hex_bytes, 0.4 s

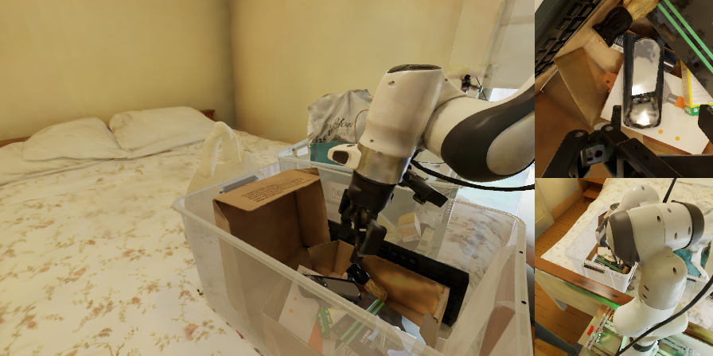R 162 348 428, -17 99 4, 6 5 -100, 73. Camera 449, -1 41 91, 100 2 0

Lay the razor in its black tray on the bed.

7D9809A117EC86D8122C5
